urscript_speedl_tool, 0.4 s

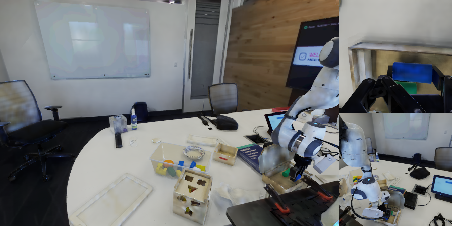R 716 642 729, 12 99 11, -87 16 -46, 64. Camera 679, 1 36 93, 100 -2 0

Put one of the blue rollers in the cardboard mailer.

speedl(in_tool([-0.002, -0.001, 0.001, 0.00, -0.01, 0.01]), a=5)
rq_move(186)
